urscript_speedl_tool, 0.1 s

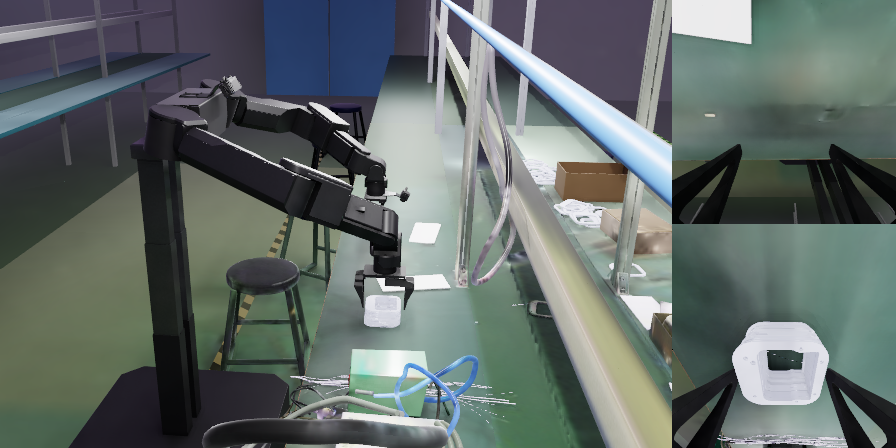R 119 764 1519, -1 100 -2, 100 0 -10, 98. L 121 724 2014, -2 100 0, -11 0 -99, 99. Camera 809, 0 34 94, 100 0 0

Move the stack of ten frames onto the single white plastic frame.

speedl(in_tool([-0.001, -0.004, -0.069, 0.00, 0.00, 0.00]), a=5) # right
rq_move(0) # right
speedl(in_tool([0.000, 0.000, 0.000, 0.00, 0.00, 0.00]), a=5) # left
rq_move(0) # left
